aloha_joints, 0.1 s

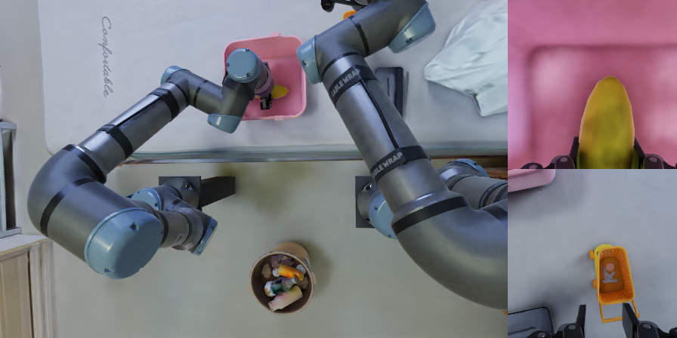R joints -65 -91 -113 -62 87 -55, 496 -269 692, 8 -2 -100, 98 -18 8, 36. L joints -118 -105 -123 -43 90 -120, 353 3 539, 0 1 -100, 100 3 0, 46. Camera 151 -197 1535, -4 25 -97, -2 -97 -25
[-2.063, -1.824, -2.149, -0.744, 1.571, -2.095, 0.53, -1.142, -1.582, -1.978, -1.090, 1.521, -0.958, 0.41]

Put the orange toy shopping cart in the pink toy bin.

[-2.062, -1.820, -2.144, -0.750, 1.571, -2.093, 0.07, -1.142, -1.582, -1.978, -1.090, 1.521, -0.958, 0.41]
